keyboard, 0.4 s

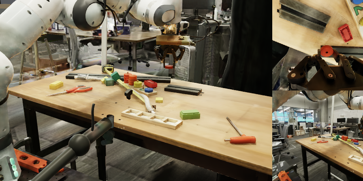R 151 338 1445, 3 97 25, -100 1 9, 36. Camera 437, 0 30 95, 100 0 0

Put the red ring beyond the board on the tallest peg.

> a47 w5 q10 x23
